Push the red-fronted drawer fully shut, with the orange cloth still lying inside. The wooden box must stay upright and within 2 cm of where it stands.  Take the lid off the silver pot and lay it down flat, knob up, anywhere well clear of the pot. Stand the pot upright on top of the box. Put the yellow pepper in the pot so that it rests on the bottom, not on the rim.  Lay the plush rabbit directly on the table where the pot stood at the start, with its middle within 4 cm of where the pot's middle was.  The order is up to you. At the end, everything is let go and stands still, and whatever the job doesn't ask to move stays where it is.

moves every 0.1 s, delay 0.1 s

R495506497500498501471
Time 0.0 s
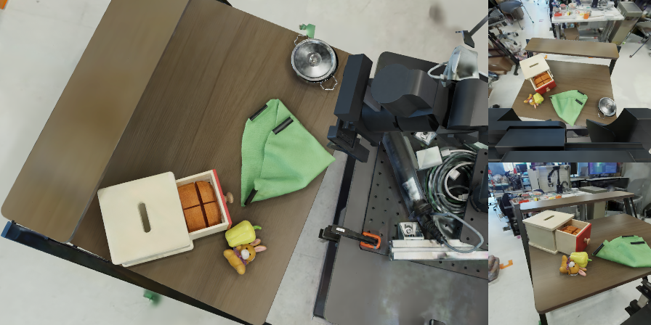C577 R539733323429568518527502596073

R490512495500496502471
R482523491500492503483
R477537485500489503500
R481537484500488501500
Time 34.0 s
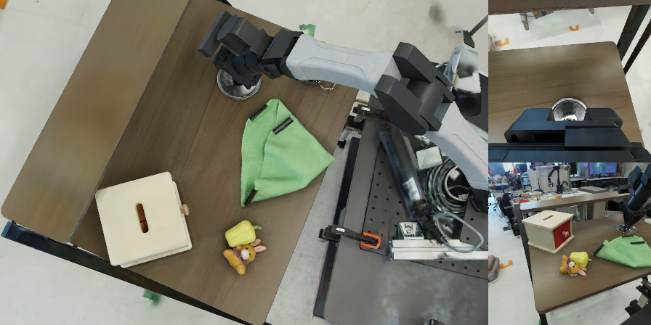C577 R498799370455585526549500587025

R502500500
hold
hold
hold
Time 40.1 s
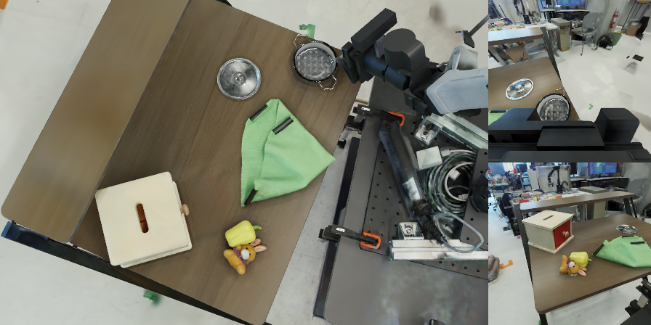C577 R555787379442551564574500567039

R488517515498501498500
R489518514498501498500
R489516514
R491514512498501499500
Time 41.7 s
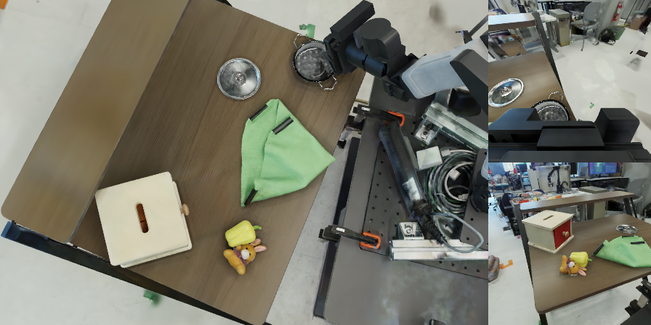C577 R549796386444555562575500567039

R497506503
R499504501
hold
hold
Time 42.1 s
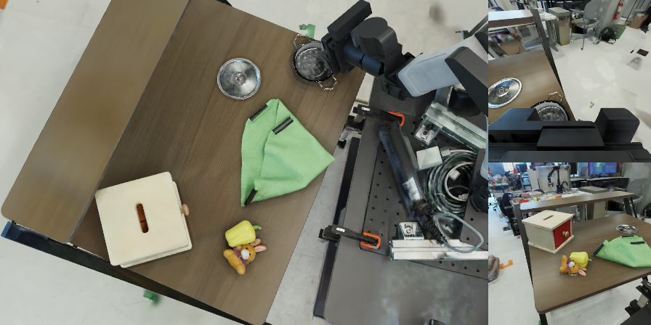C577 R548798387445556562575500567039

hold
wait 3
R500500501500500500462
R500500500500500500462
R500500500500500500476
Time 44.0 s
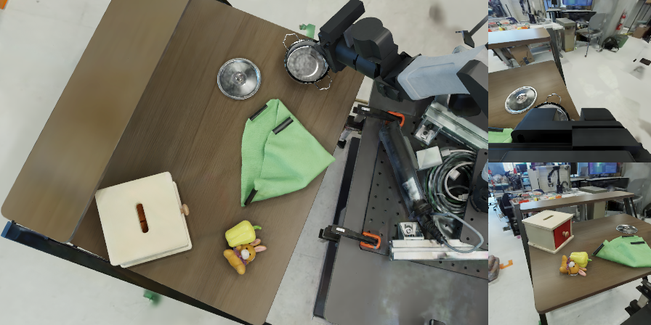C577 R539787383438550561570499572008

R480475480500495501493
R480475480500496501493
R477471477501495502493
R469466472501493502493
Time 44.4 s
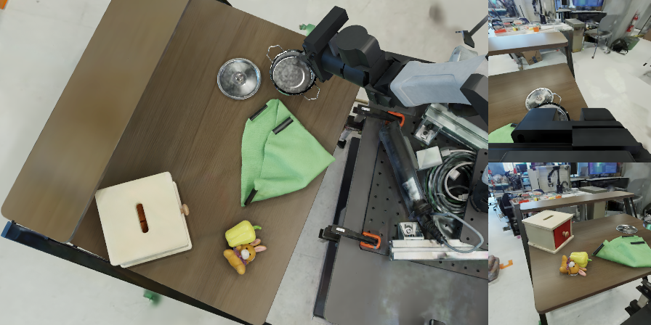C577 R532783376435551556565499576008

R474467478502494504493
R475466479502494504493
R476468477501495503493
R471467471501493502493
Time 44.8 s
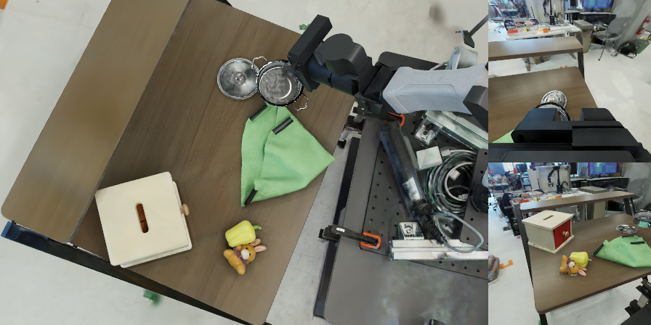C577 R523779369431551551559499581008

R475468476501494503493
R476468476501494504493
R477470476501494503493
R471468471501493503493
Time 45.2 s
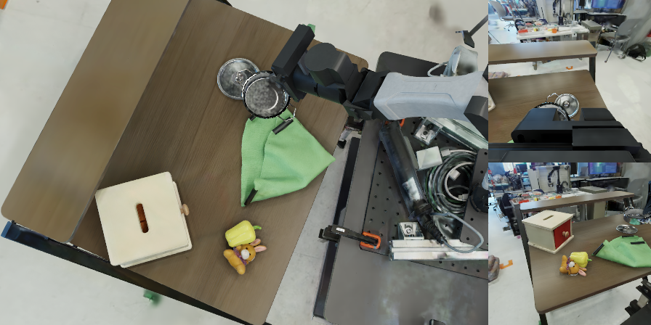C577 R515775362428551546553499585008

R475471475501494503493
R475473474500494503493
R477479474500494501493
R472480469499493501493
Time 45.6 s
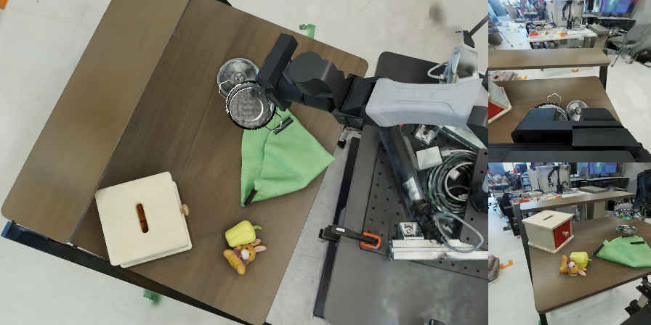C577 R506769354423550541546499589008

R478485474499494501493
R477491473499494500493
R478499473498494497493
R473499468498492497493
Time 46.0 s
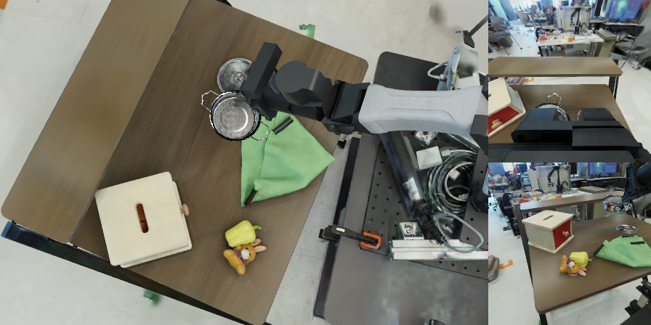C577 R498763347419547536540499592008

R479498473499494498493
R479497472499493499493
R477497471499493498493
R470497467499492498493
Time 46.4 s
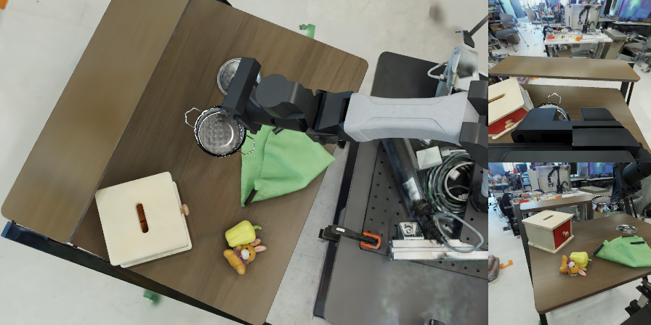C577 R489762340418548530534499594008

R478498472499493499493
R479499471499493498493
R478501471499493498493
R471500466499492498493
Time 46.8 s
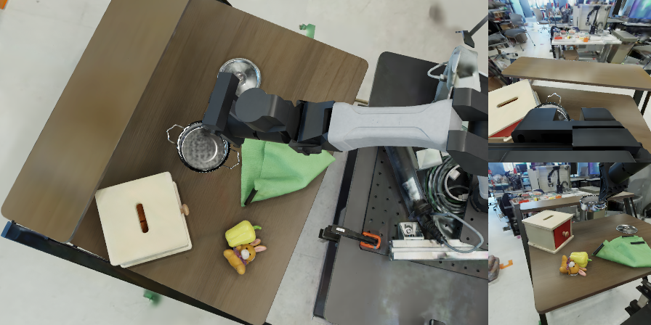C577 R481761332416549525528499596008

R479500470499493498493
R480500468499492498493
R478500469499492498493
R471500466499491498493
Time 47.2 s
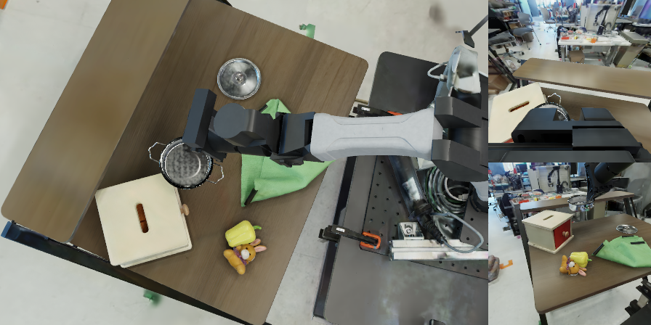C577 R472761324415549519522499598008

R479501471499492498493
R481502468499491497493
R480503466499490497493
R472502463499489498493
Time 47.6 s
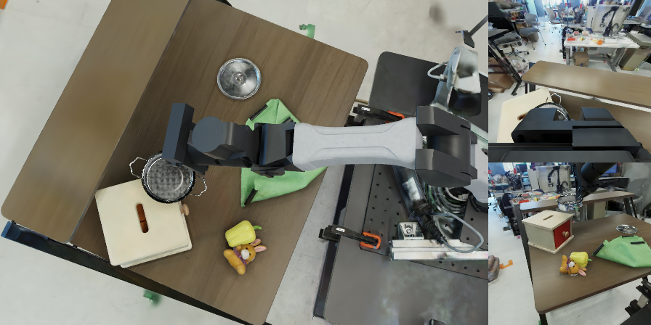C577 R463760317414549515516499599008

R481503468499490498493
R483507466499489496493
R485510467500489495493
R481509469500490496493
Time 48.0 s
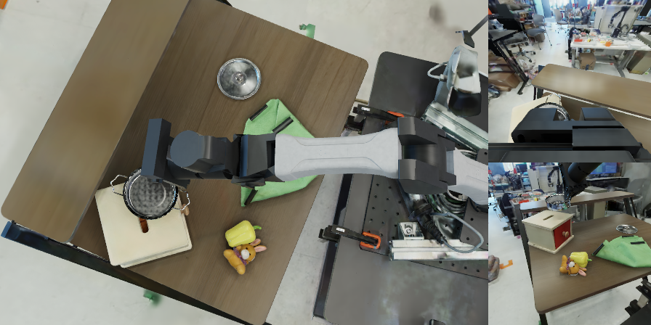C577 R455759310413548509510500599008

R490510474500491495493
R497517479500492494493
R502520484501493494493
R501521487501494494493
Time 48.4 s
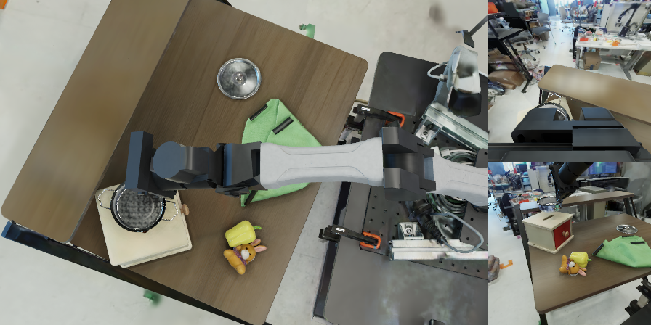C577 R450762305413550505506501600008

R500520487501494495493
R499514487501494496493
R501511487501494497493
R501508487501494498493
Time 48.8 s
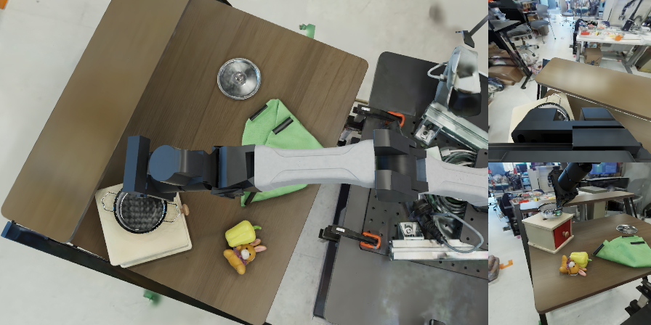C577 R450767305416554504505500600008

R501508487500495498493
R501511487500495498493
R501512488500495497493
R501510488500495498493
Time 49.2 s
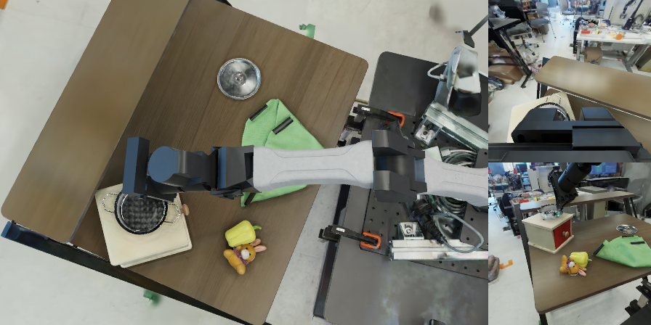C577 R450768304416555504505500600008

R501508488500495498493
R501508488500495498493
R501508488500495498493
R501508488500495498493
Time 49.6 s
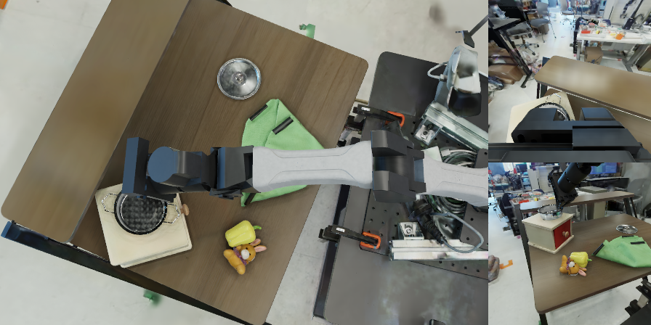C577 R450769304416554504505500600008

R502507489501495498493
R502507491501496498493
R502507494501497498493
R502506498
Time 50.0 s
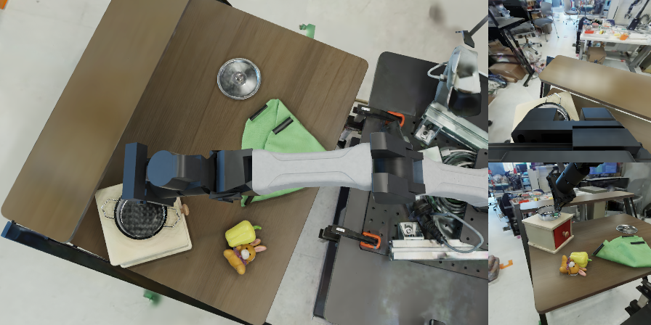C577 R449769302416555501501500600008

R502505501
R502505502
R503505502
R503505502
R503505502
R502505502
R503505502
R503505502
R502505502
R502505502
R502504502500501498540
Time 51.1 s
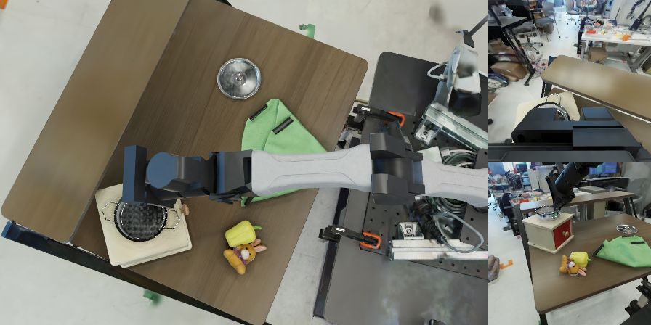C577 R449769301416555500500500600008

R502504502500501498540
R501503502500501499540
R497493501500501503521
R497494500
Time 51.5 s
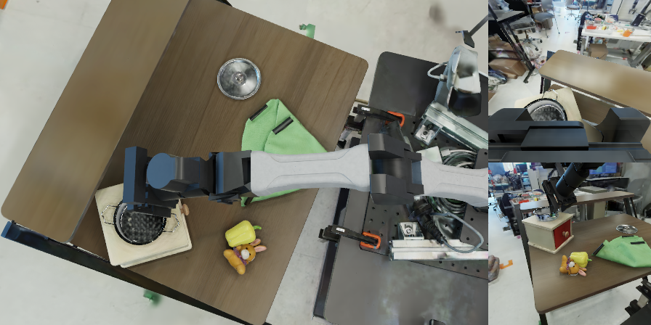C577 R450772301418558500500499600053

R497494500
R498494500
R498494500
R498484500499500504500
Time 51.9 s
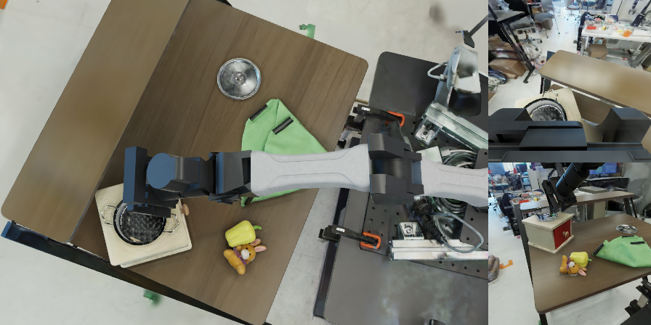C577 R450772301418557500500499600054

R499474500499500505500
R499460500499500507500
R499445500499500509500
R501430500499500512500
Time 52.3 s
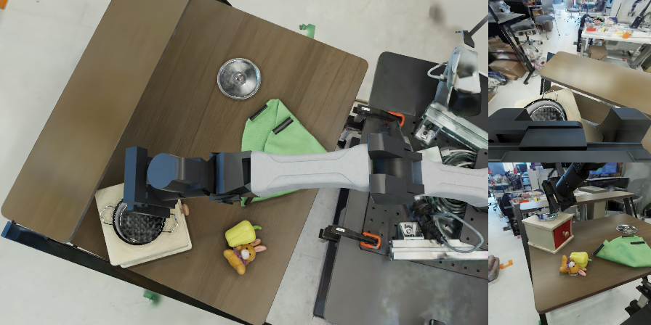C577 R450772301417556500500499600054

R502416499499500515500
R501420499499500514500
R497429499499500514500
R510443496500498511500
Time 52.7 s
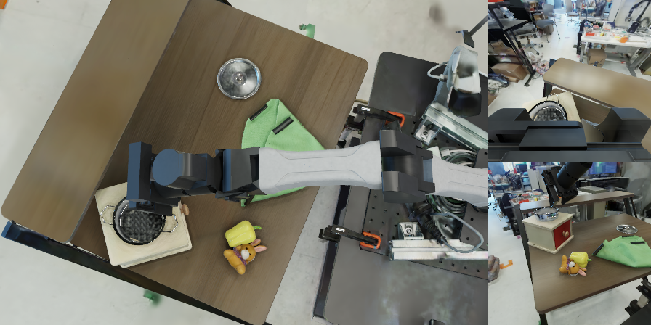C577 R451763301415553500500499600054

R525453494500496509500
R536456491500493508500
R534448488500492511500
R525441488500492514500
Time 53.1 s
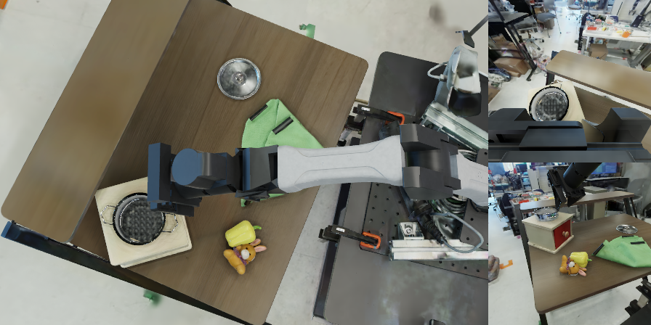C577 R463765300419558498498500600054

R524443487500491515500
R526450486500491514500
R530459485501490511500
R530467485501490510500
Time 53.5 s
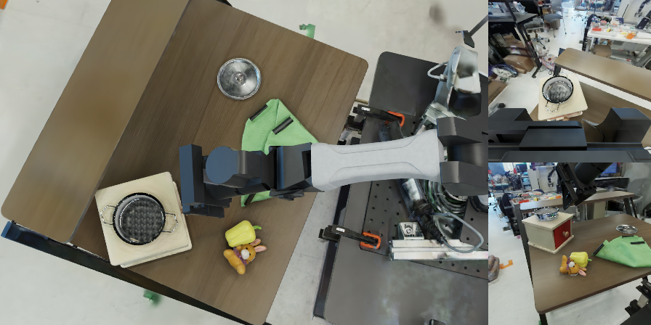C577 R476761298419558493491500600054

R528473485501489510500
R528478486500489510500
R524484487500490510500
R520488487500490511500
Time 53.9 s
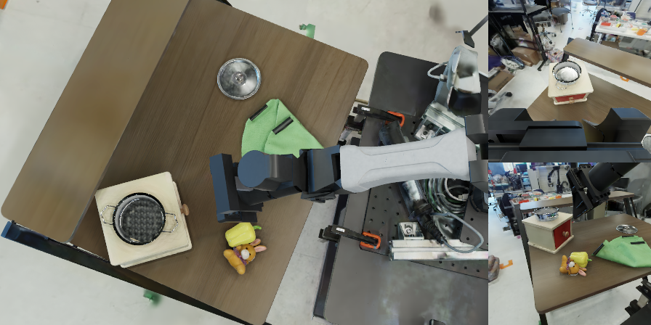C577 R490766295422561487483500599054

R517490488500490511500
R514492488500490511500
R512492488500490512500
R509490489500490513500
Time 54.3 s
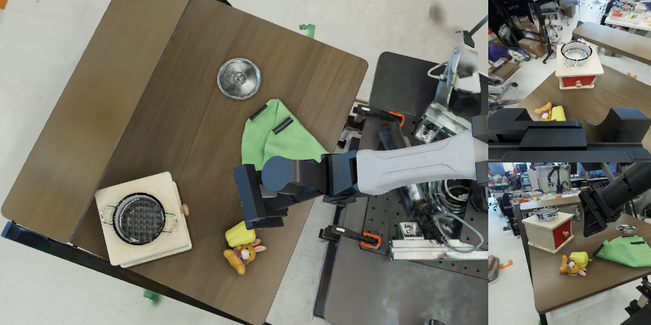C577 R501776293425564481476501597054

R500481490500492513500
R496477491500493514500
R492474492500494514500
R495477492500494513500
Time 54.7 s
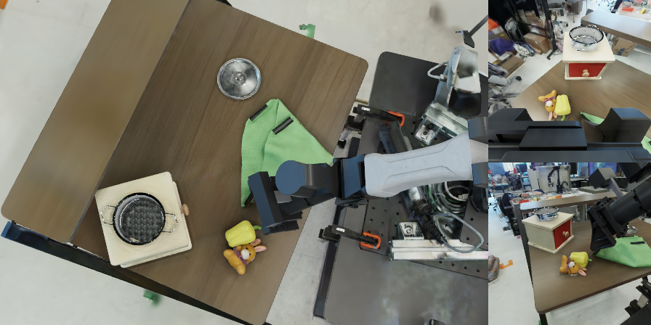C577 R507782292427564477470501596054

R495479492500495512500
R493478493500495512500
R490474493500496512500
R488472494500496512500
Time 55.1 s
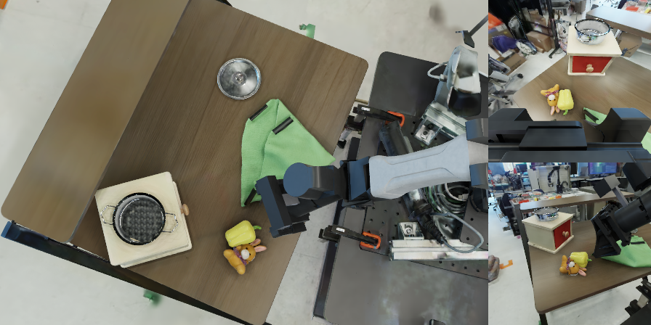C577 R511786291428565475468501595054

R488473494499496512500
R490475494499496511500
R492477494499496510500
R491476495500497510500
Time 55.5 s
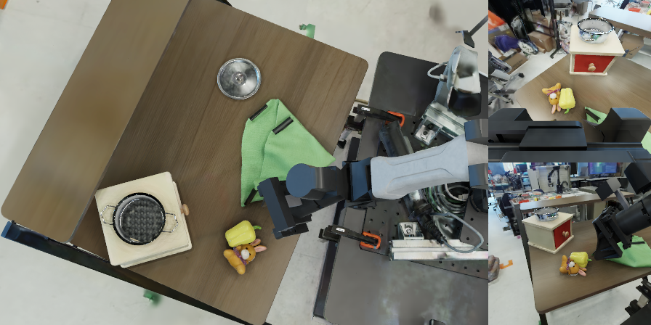C577 R512787290428564473466501594054

R489474496500497511500
R487472496500498511500
R485471496499498511500
R485471496499498511500
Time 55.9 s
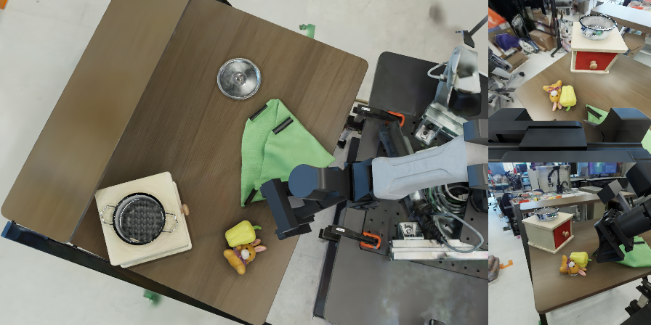C577 R513788290428564473465501594054

R485471496499498511500
R486473496500498510500
R490481497500499507500
R494491498500499503500
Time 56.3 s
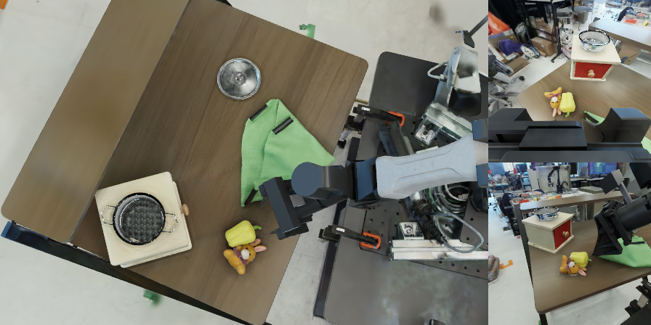C577 R510782289424558472464498593054

R497498499
hold
hold
hold
hold
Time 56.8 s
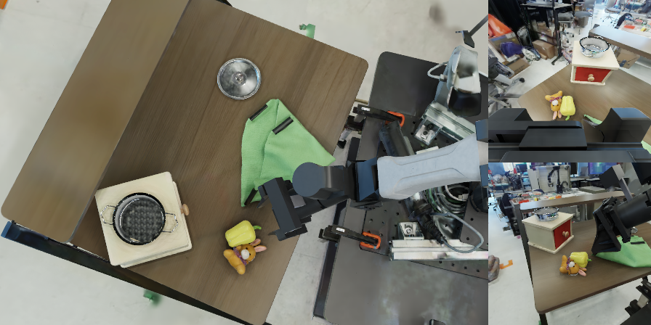C577 R509780289423557471463498593054

R501502501
R502504501
R503505501
R503504501
R503504501
R495509498
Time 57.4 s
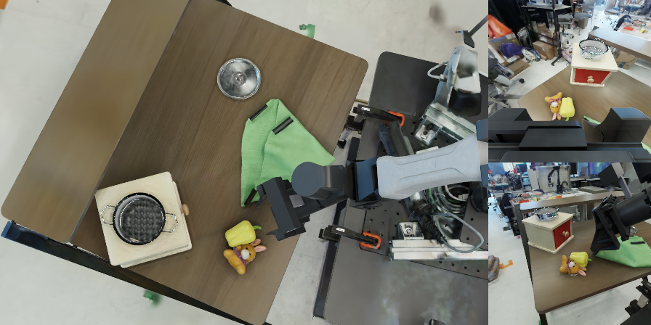C577 R509780289423556471463497593054

R487513495500499498500
R478519493500499497500
R476525490500498496500
R482528491500498496500
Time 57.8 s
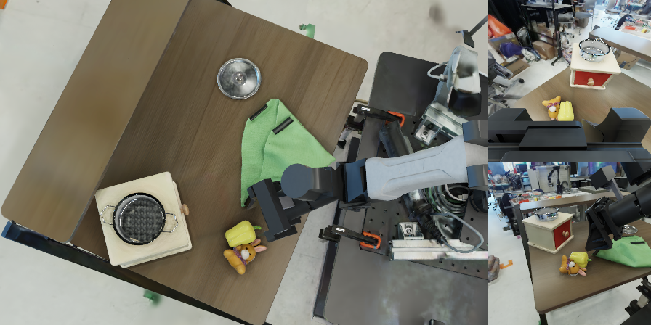C577 R503782288423557470462497593054

R488528492500498495500
R494527494500499495500
R495524495500499496500
R498519496500499497500
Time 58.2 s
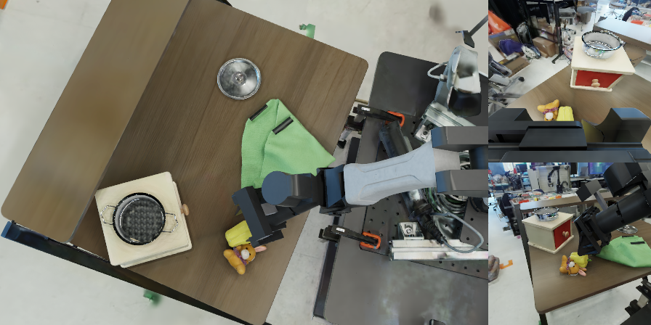C577 R498788286425559469461499592054

R498518496500499497500
R498517496500499497500
R497517496500499497500
R499516496500499497500
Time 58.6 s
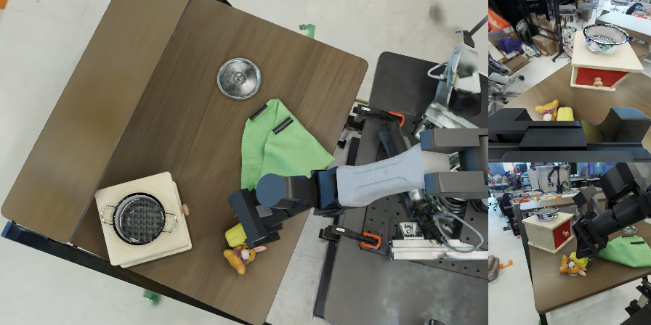C577 R497791286427560469461499592054

R500517496500499497500
R501518496500499497500
R500519496500499496500
R500518496500499497500
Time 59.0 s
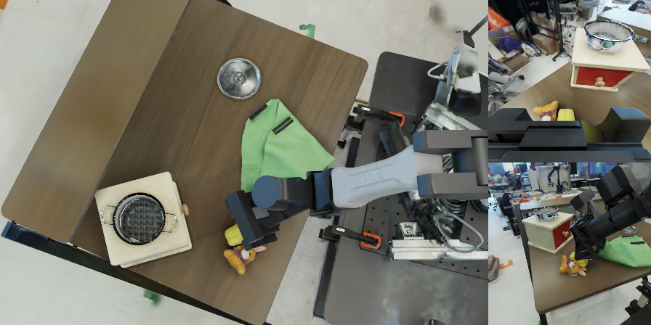C577 R496793285427561469460500592054

R501515496
R503512497
R503511497
R502511498
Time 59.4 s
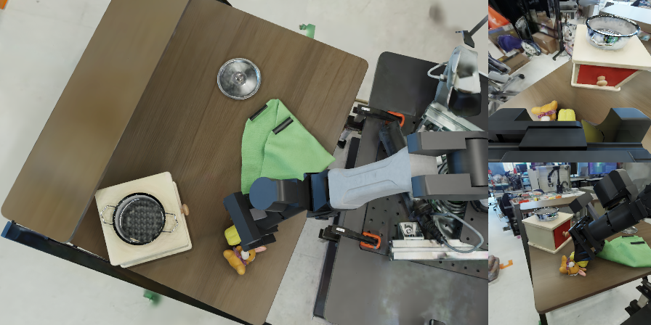C577 R496795285428562469460500592054

R502511498
R502509498
R500504498
hold
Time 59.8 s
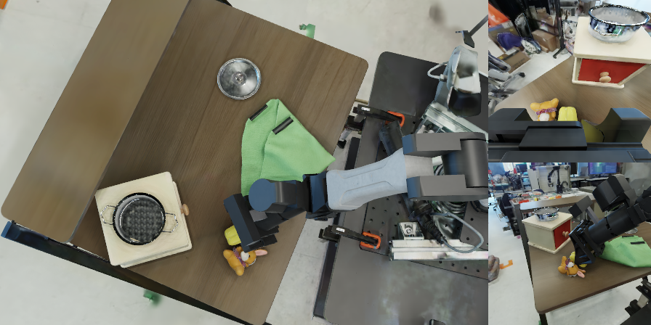C577 R497798285430564468460501592054

R498498499
R498499500
R498498500
hold
hold
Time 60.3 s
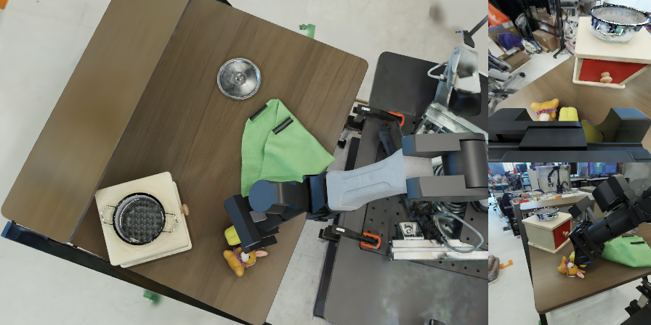C577 R496798284430563468460501591054

hold
hold
hold
R500500500500500499469
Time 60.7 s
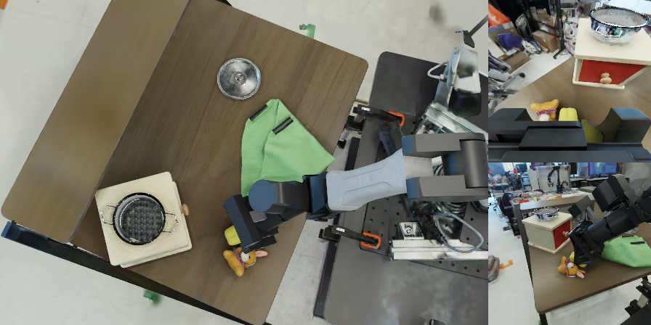C577 R496797284429563468460501591054

R501500500500500499469
R501501501500500499481
R501501501500501499485
R501501501500501499485
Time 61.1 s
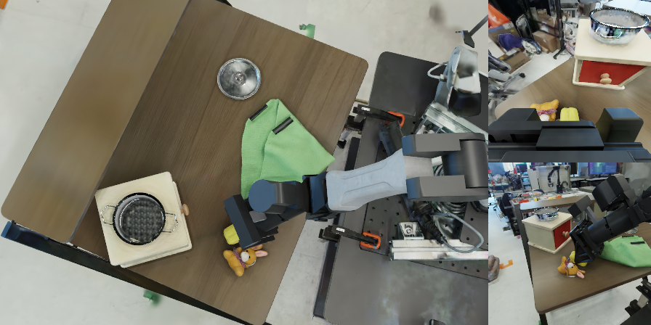C577 R496797284429563468460501591039

R501501501500500499485
R499493501500500501490
R497485500500500503490
R493472500500502505490
R489458501500503507490
R483437501499506508490
R477418503498509510490
R480429503498509509490
R482431505498511507490
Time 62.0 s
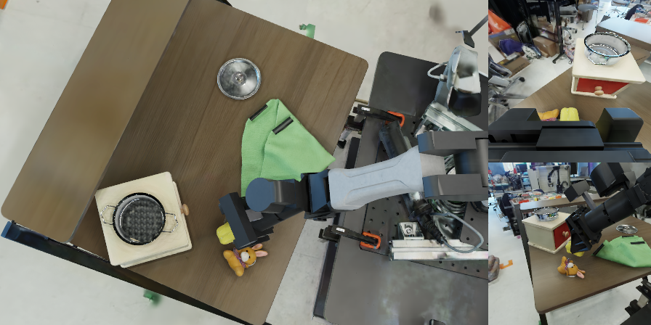C577 R491785284425558469461499592039

R486439506498513503490
R477443508497516502490
R466439510497518504490
R460450511497517505490
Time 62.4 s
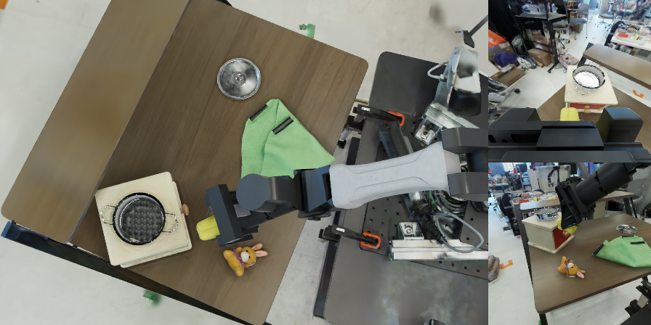C577 R482767284419552475469498595039

R460472512497516502490
R468503511497514497490
R484524510498511491490
R490527509498509491490
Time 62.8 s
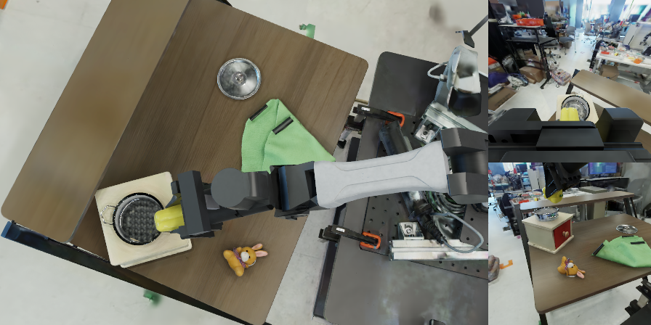C577 R467751286411542483480497598039

R489516508498508494490
R484505508498508498490
R485501507498508499490
R489503507499507499490
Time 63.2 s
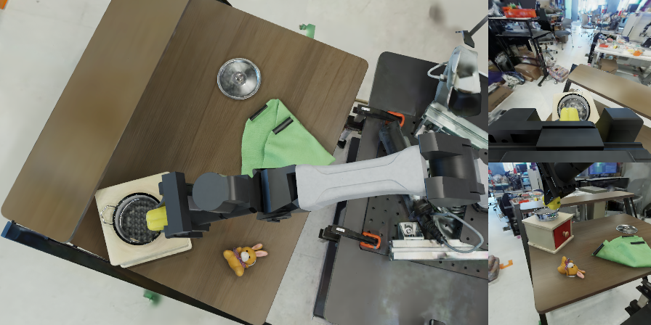C577 R462756287412545487484498599039

R493506507499506498490
R495508507499506497490
R494509506498506497490
R493507506498506498490
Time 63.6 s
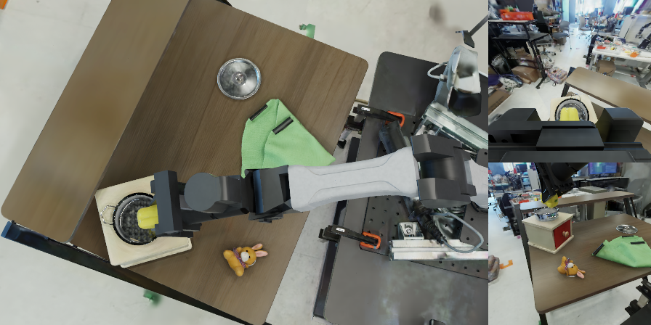C577 R459755287411544489487498599039

R493507506498506498490
R496507506499505498490
R499506506499505497490
R501506506499504497490
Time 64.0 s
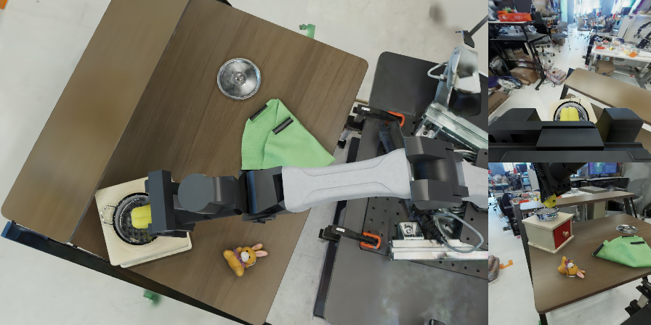C577 R456756287411544490488499599039

R501506506499504498490
R501506505499504498490
R502506505499504498490
R502506505499504498490
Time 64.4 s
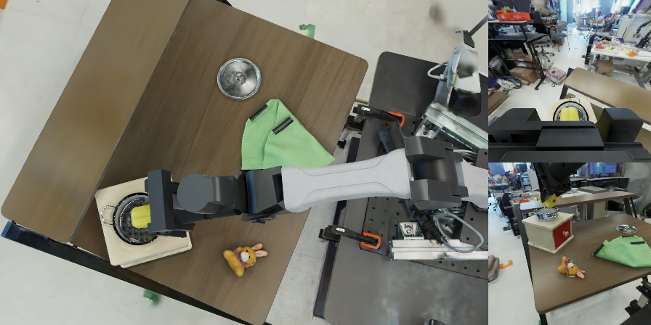C577 R456756288411544491489499599039

R502506504499503498490
R501506503
R501505502
R501503501
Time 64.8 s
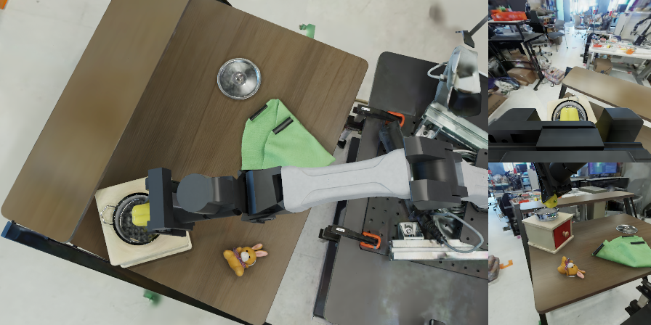C577 R457757288411545493492500600039

hold
hold
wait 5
R493500500
R485501500
